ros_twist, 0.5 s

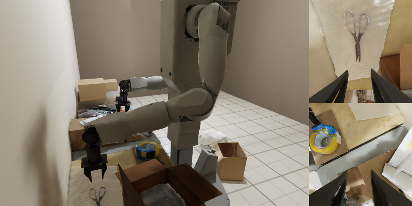R 364 -228 222, 24 49 -84, 87 -49 -4, 45. L 589 292 167, 0 5 -100, -100 6 0, 44. Base. Camera 593 981 745, -34 -87 -34, -93 37 0

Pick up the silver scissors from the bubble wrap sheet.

right_twist: {linear: {x: 0.086, y: 0.072, z: 0.010}, angular: {x: 0.36, y: -0.10, z: 0.30}}
right_gripper: {position: 0.046}
left_twist: {linear: {x: 0.016, y: 0.010, z: -0.064}, angular: {x: 0.03, y: -0.03, z: 0.03}}
left_gripper: {position: 0.043}
cmd_vel: {linear: {x: 0.000, y: 0.000}, angular: {z: 0.000}}
